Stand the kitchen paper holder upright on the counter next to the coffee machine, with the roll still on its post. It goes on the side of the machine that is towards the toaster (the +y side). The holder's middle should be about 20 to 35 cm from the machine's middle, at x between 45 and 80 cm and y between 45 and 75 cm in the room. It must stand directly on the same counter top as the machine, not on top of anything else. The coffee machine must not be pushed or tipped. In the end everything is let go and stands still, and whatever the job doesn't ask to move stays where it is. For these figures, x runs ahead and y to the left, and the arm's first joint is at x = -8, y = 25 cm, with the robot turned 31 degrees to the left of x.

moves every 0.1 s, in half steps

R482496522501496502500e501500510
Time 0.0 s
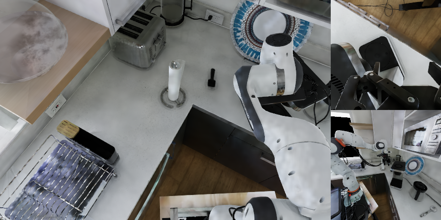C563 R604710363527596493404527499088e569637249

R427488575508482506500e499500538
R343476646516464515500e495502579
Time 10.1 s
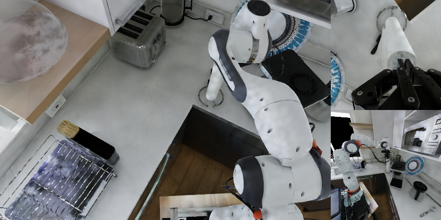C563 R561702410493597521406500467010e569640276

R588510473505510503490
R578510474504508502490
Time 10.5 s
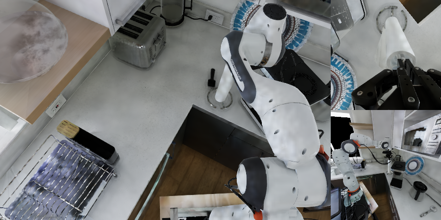C563 R574704408494597522404500474010e570640273

R527532482
R520528483504496502490
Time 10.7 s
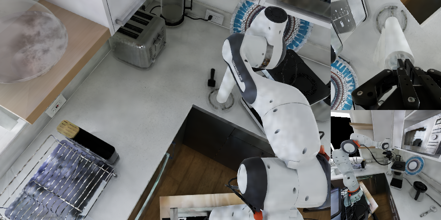C563 R576706408495597522403500474010e571640273

R512526484505496503490
R508522485505496503490
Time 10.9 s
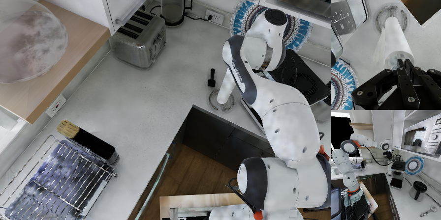C563 R577709408495597522403500475010e571639273

R505520485505496503490
R505518485504494502490
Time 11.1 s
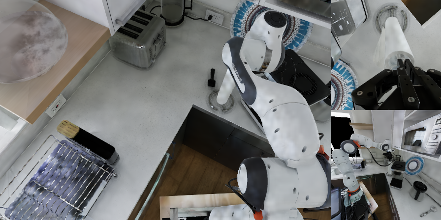C563 R577710408495597522403500475010e571639273

R505516485504494502490
R505516485504494502490
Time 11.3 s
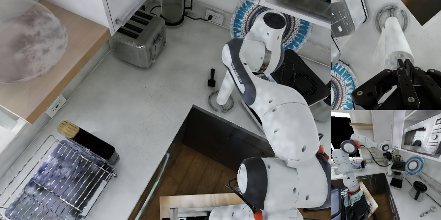C563 R577711407495597522403500475010e571639273

R504510486504496502490
R504506486504496502490
